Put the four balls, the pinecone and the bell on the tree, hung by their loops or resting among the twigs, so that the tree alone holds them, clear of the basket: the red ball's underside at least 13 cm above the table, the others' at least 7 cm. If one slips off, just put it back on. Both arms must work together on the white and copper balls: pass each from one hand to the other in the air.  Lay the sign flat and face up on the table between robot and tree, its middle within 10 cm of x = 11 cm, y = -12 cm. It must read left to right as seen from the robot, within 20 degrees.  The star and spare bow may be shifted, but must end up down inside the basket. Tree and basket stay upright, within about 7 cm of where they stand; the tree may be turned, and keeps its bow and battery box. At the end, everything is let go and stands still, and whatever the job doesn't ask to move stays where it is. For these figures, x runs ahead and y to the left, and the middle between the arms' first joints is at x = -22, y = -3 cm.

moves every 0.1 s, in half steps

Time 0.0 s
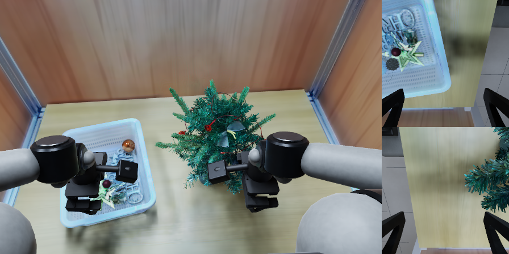C551 R537660329499600498494502600089e596572282 L445661326498600499508499400089e395573272

L495514512504494498500
L491528520504486498500
L478562541510470497460
L471588557514458493460
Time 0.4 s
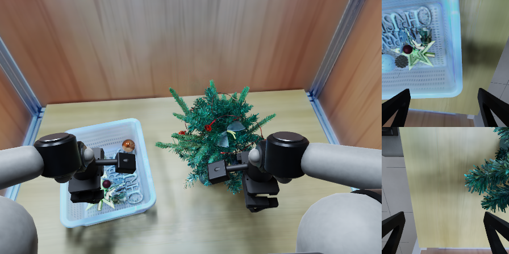C551 R537660329499600498494502600089e596572282 L442667336500600508521508403065e395579274

L467606564516450491470e505596526
L469614558516448491490e513608521
L473612563518448493500
L475612563520446491500
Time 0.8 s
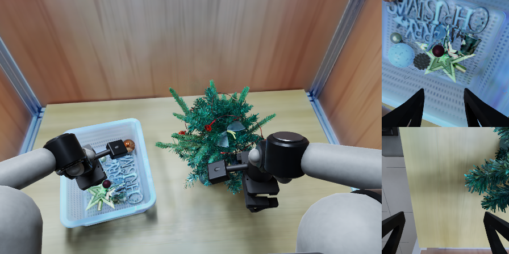C551 R537660329499600498494502600089e596572282 L434685353499597526556522420044e398599278

L486606535510464493500
L499596516502482494500
L508564508500494496500
L505534510
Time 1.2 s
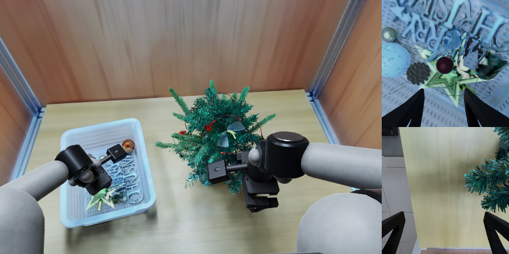C551 R537660329499600498494502600089e596572282 L433701357499596528567522429044e403614279

L502516502
L498506500
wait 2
L500504498
L500504498
hold
L498504498
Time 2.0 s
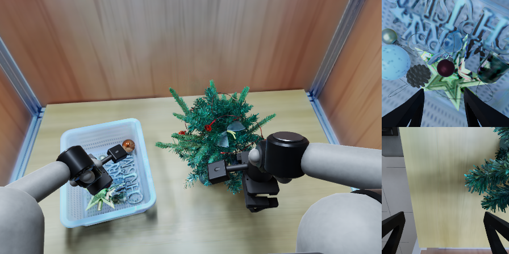C551 R537660329499600498494502600089e596572282 L433702358499596529567522429044e404615279

hold
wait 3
L502514504
L504530508
L508544508
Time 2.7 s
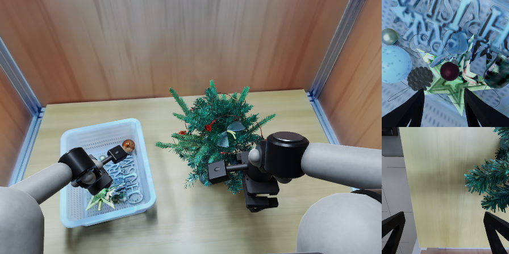C551 R537660329499600498494502600089e596572282 L432705360498595530567524430044e405617280

L512548509
L512546509
L512542507
L510528503
